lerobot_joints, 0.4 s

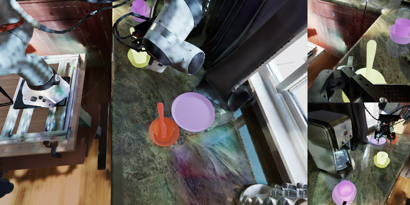R joints -6 19 -8 -111 46 76 32, 450 99 175, -46 80 -38, 86 50 1, 75. Camera 463 -475 676, 3 45 -89, 100 -7 0
{"j1.pos": -5.5, "j2.pos": 19.1, "j3.pos": -8.1, "j4.pos": -110.8, "j5.pos": 45.9, "j6.pos": 75.9, "j7.pos": 31.9, "grip.pos": 85}

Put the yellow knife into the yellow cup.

{"j1.pos": -6.1, "j2.pos": 16.1, "j3.pos": -8.5, "j4.pos": -108.5, "j5.pos": 46.0, "j6.pos": 71.2, "j7.pos": 36.5, "grip.pos": 100}
